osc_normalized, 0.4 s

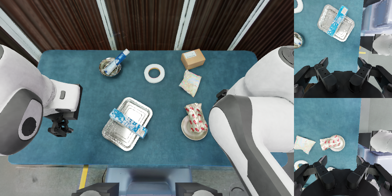R 321 -250 290, -4 1 -100, -100 4 4, 85. L 329 249 306, 0 1 -100, -100 0 0, 85. Camera 179 -8 831, 38 0 -92, 0 -100 -1

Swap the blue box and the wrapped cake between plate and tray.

[0.072, -0.004, -0.121, 0.001, -0.010, 0.295, -1.00, 0.024, -0.107, -0.084, -0.001, 0.001, -0.078, -1.00]
